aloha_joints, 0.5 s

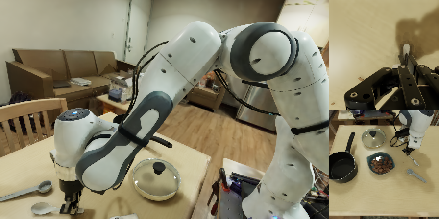R joints 18 44 5 -105 -6 149 2, 583 254 18, 0 0 -100, -45 90 0, 10. Camera 287 525 572, 25 -88 -40, -92 -35 20
[0.321, 0.761, 0.088, -1.838, -0.108, 2.606, 0.033, 0.11]

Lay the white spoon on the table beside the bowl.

[0.327, 0.729, 0.086, -1.853, -0.112, 2.586, 0.041, 0.36]
